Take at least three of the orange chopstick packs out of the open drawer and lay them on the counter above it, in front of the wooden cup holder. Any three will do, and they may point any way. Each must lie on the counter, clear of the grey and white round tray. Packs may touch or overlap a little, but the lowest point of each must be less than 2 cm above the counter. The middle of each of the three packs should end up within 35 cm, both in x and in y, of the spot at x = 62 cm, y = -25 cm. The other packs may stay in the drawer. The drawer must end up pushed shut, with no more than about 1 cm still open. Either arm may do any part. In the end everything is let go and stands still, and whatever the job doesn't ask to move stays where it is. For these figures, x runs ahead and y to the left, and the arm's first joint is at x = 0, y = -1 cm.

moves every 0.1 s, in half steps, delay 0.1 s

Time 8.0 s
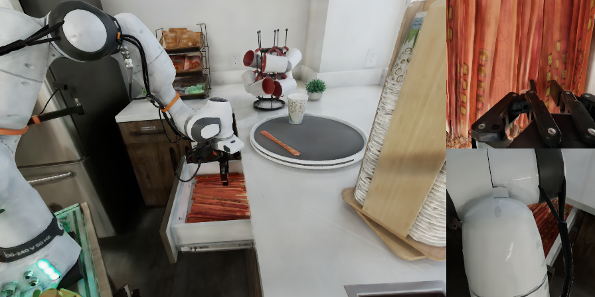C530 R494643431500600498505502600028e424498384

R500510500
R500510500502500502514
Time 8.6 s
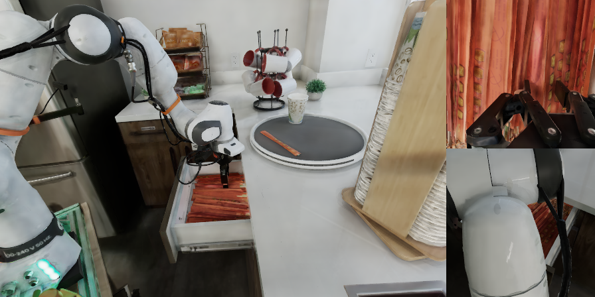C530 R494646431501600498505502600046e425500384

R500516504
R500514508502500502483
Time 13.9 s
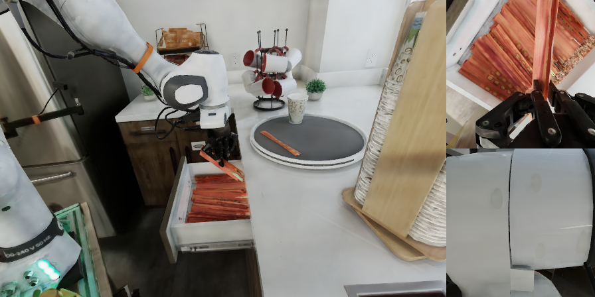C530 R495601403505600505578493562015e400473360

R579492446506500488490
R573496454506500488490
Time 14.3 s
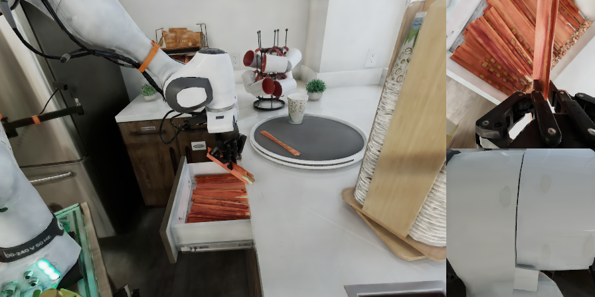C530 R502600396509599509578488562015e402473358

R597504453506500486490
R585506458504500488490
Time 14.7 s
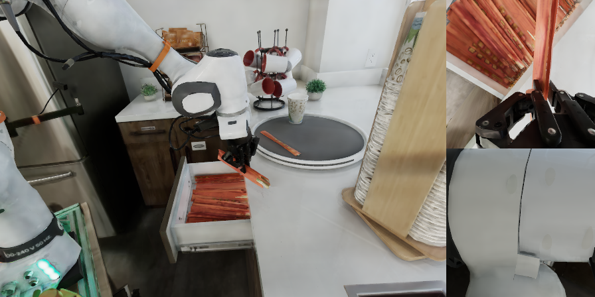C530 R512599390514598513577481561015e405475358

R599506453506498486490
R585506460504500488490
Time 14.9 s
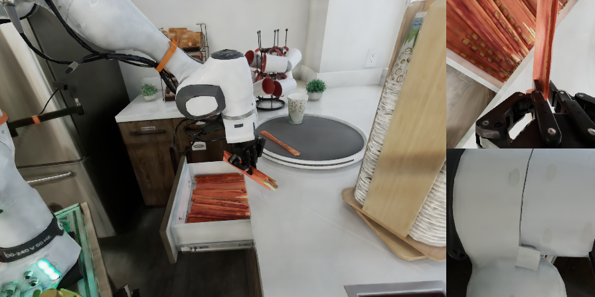C530 R517599387516597515576478561015e408476359

R587510460504500488490
R591514460504500488490
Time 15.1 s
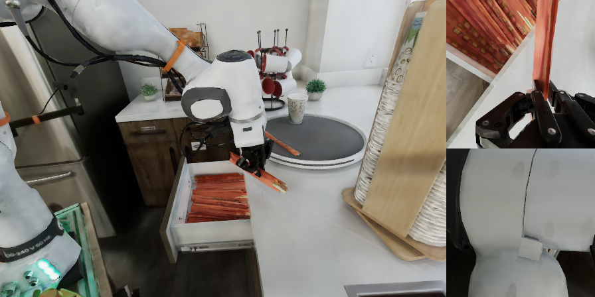C530 R523599383519597517576474560015e410477359

R599516457506500488490
R583516462504500490490
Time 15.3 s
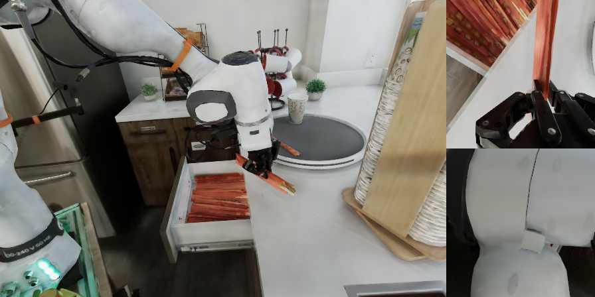C530 R528599381521596519575471560015e413478359

R583532462502500492490
R583546466500500492490
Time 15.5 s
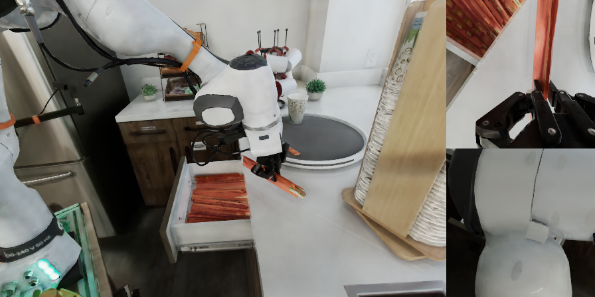C530 R533599377524595521575469559015e416480359

R587558466502500494490
R571560474
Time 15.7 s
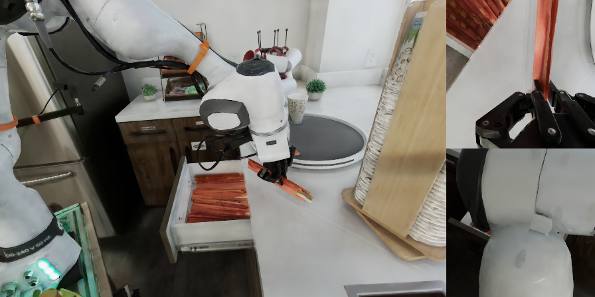C530 R537601375525594521574467559015e419482359

R553560481
R536546491
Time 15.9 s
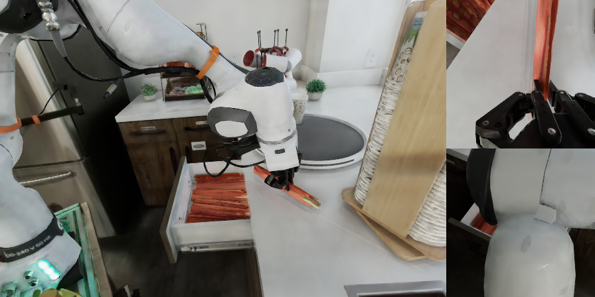C530 R541605373525594522574467558015e423485359

R526532499
R520524497498500496514
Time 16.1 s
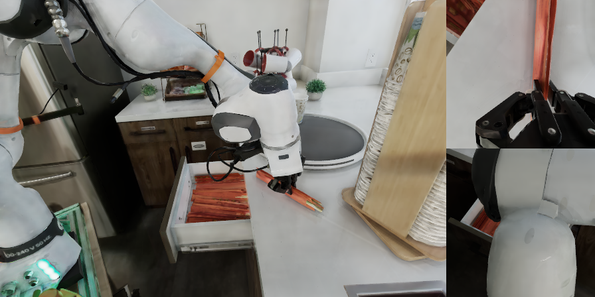C530 R542607373525594522574466558015e425487359

R516524494498500498514
R512520490498500498530
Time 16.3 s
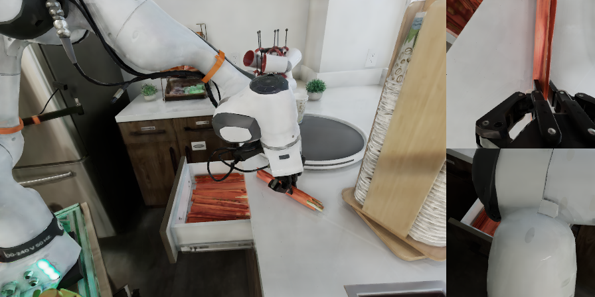C530 R543607373526594522574466559019e426487359

R508514486498500498523
R506502484498500498522
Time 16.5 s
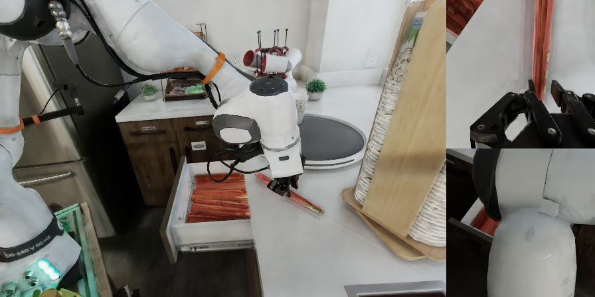C530 R543608373525594522574466559036e426487360

R502492482498500498513
R485458478492490504508
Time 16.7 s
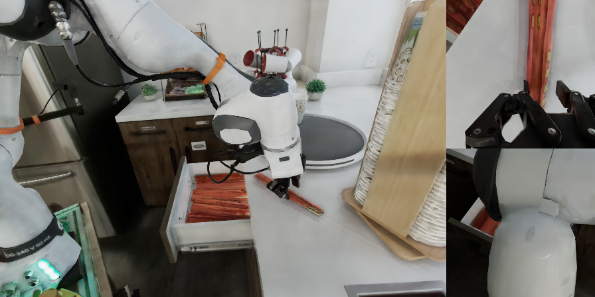C530 R543608372525594522573466559048e426487359

R467424473486478512500
R445390471479468519500
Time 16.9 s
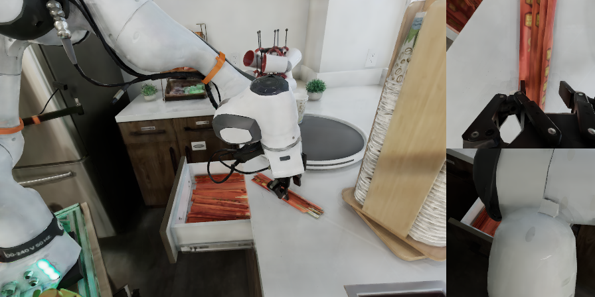C530 R542607371525595521572468561054e425487359

R429368472477468523500
R443398480482480518500
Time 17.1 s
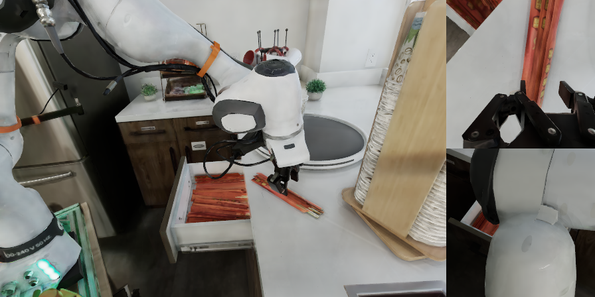C530 R539599370519596519567474569053e422484358

R458440485488490512500
R476482487490498508500
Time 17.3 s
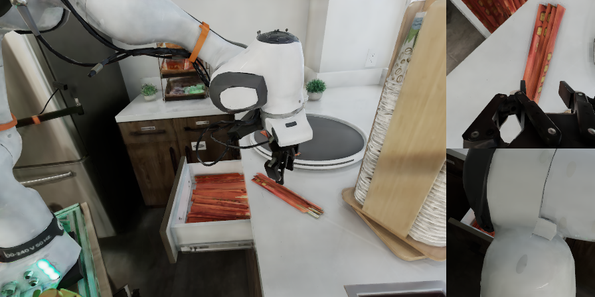C530 R536590369514598517563478575053e417480356

R484508484492502506500
R488514484492504506500
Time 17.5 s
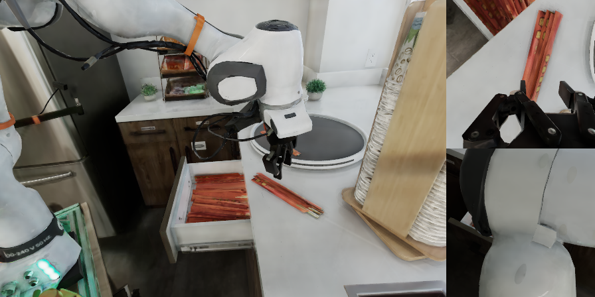C530 R534587370513598517562479576053e415479355

R490512484492504504500
R494508488494504504500
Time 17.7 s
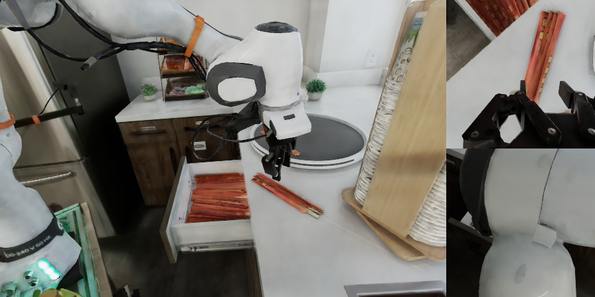C530 R534588369512598516562480576053e415479355

R498504494
hold
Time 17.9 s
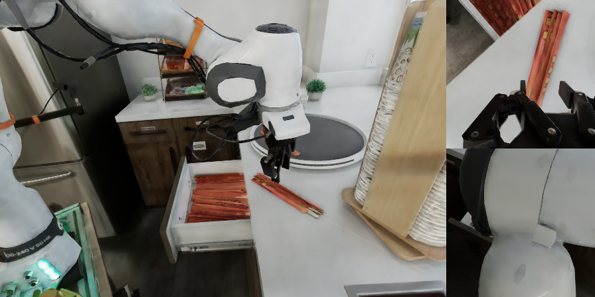C530 R533589368511598514563482575053e415479355

hold
hold
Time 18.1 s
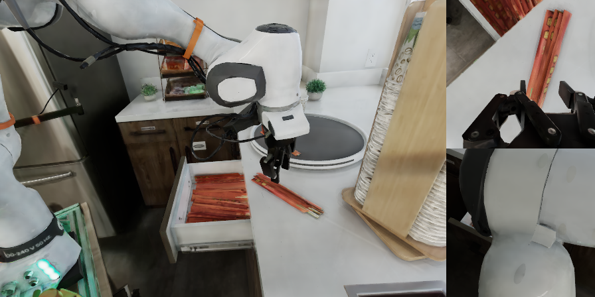C530 R533589368511598513564483575053e415479355

hold
hold
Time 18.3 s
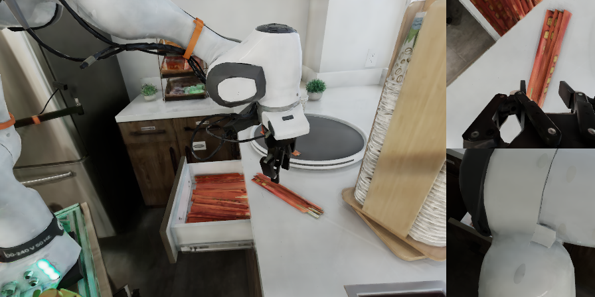C530 R533589368511598513564483575053e415479355

hold
hold
R504500500
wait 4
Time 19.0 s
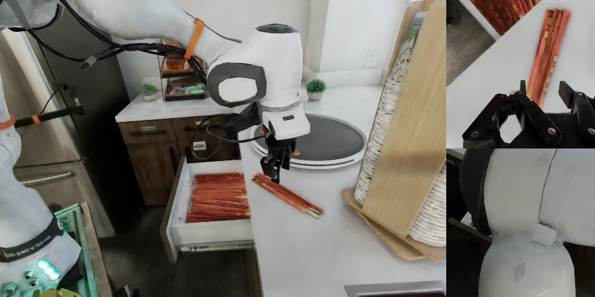C530 R533589368511599513564483575053e416479356

hold
hold
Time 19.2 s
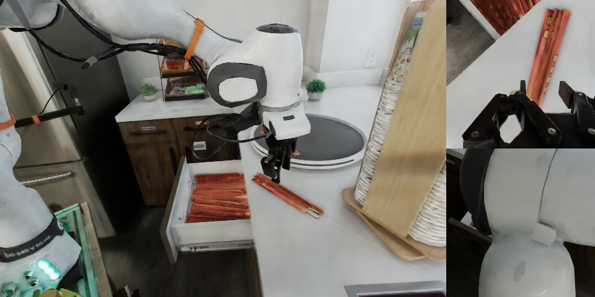C530 R533589368511599513564483575053e416479356

R474506513498494500500
R445512525498488500500
R419516536496484500500
R423512532498486500500
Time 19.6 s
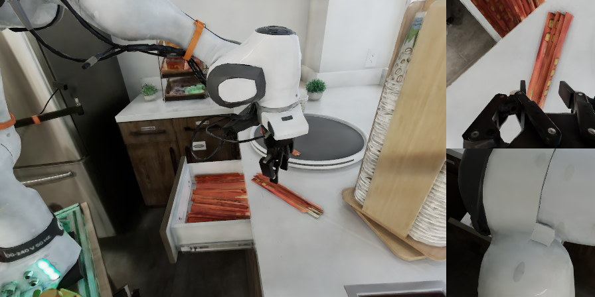C530 R531591369509599512562485577053e415479356

R415506532498484498500
R409502532500484496500
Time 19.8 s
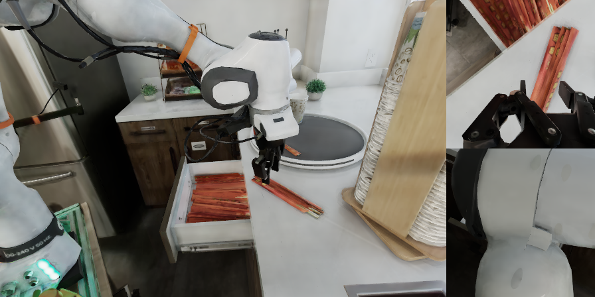C530 R526593372507599511560487579053e413478356

R399504535498482494500
R413502532500484494500
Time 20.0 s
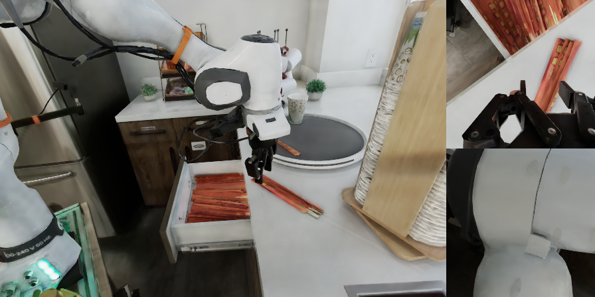C530 R521594374506599510557488581053e411477356

R409502534500484494500
R405504535500484494500
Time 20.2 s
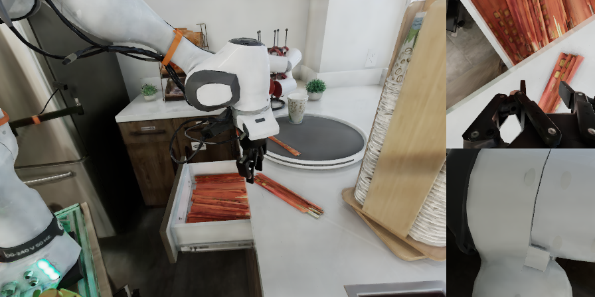C530 R515595376505599510553489584053e408475355

R399506537500482494500
R413504532500486494500
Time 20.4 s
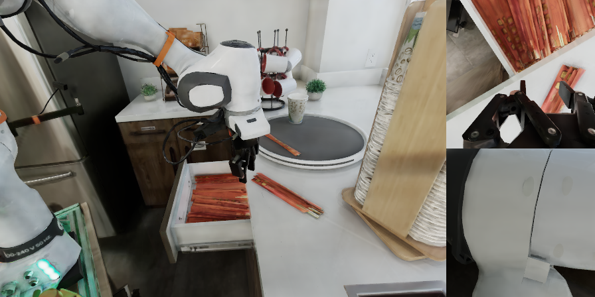C530 R510596379505599509550490586053e405474354

R411502534500486494500
R409502534500486494500
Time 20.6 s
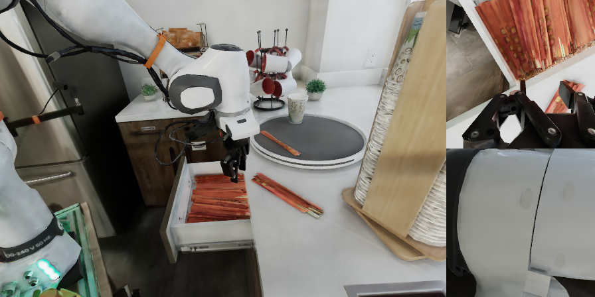C530 R504598381504600508546491588053e402472353

R401506537500484494500
R417502532502488494500
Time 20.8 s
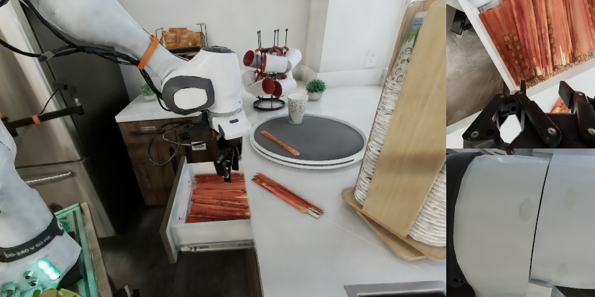C530 R499599383503600508543492590053e400471352

R413502534502486494500
R411502534500484494500
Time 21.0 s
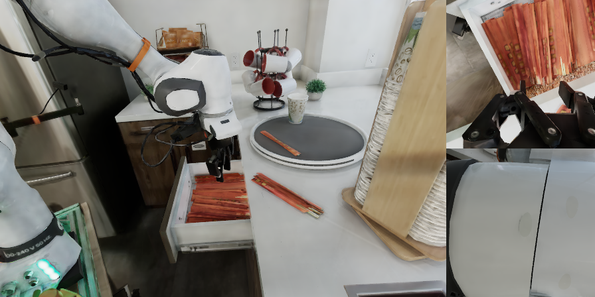C530 R493600386502600507540493591053e397471352

R403506537500484494500
R417502532500486494500
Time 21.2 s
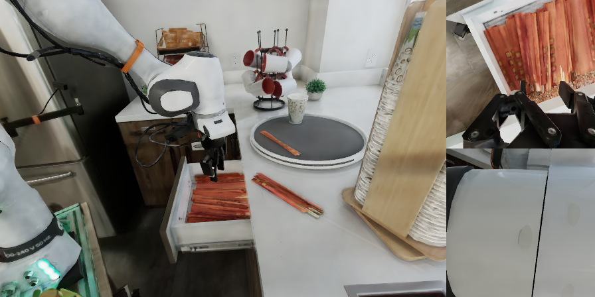C530 R488601388502600506536494593053e395470351

R415502534502486494500
R413504534502486494500
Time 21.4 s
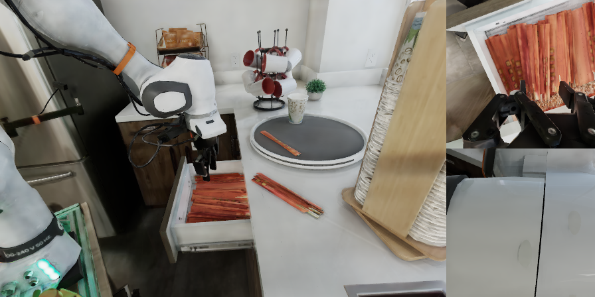C530 R482602391501600505533495594053e393469350

R405506535500484494500
R419502530502486494500
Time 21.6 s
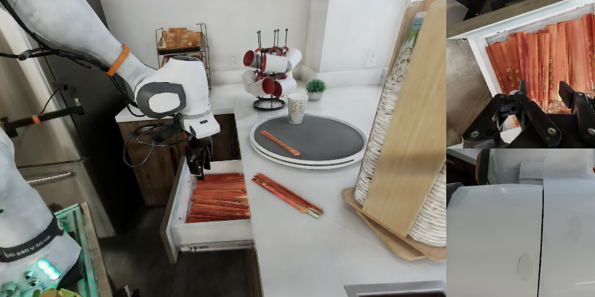C530 R477603393500600505529495596053e391469349

R417502532502486494500
R415504532502484494500
